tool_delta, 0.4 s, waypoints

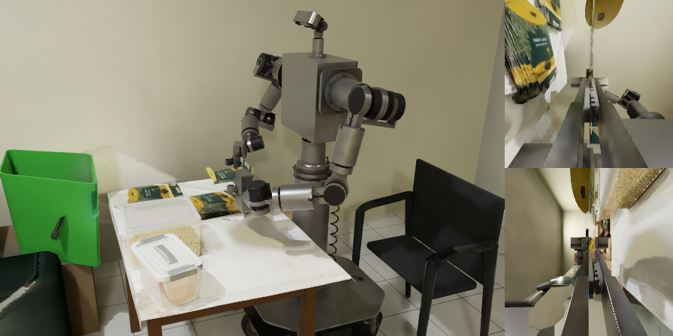R -68 704 1922, -9 0 -100, 0 100 0, 2. L -69 705 1788, -33 1 94, -1 -100 1, 2. Camera 908, 0 34 94, 100 0 0

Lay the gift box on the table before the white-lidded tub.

R500500500500500500522 L500501500500500500498
